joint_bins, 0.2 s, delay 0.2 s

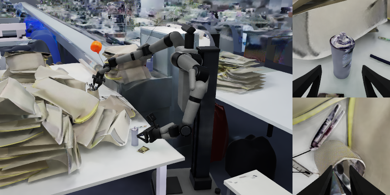R joints -53 36 -43 -46 -27 -7 -50, 617 -379 106, 39 -2 -92, 92 5 39, 24. L joints -13 92 -65 -89 68 -58 -37, 320 386 84, 73 -61 -31, -64 -77 0, 59. Camera 443 1799 812, -10 -93 -34, -99 10 0

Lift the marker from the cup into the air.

128 126 131 131 125 126 128 68 125 134 125 122 130 128 127 168
